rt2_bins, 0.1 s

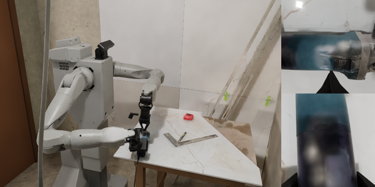R 469 -272 47, 6 64 -77, 99 8 14, 62. L 449 -156 120, -5 -3 -100, -18 98 -2, 0. Base. Camera 869 -1532 893, -29 89 -34, 95 31 0

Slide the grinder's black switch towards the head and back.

0 128 128 128 128 128 128 194 130 126 130 128 125 126 255 128 128 128
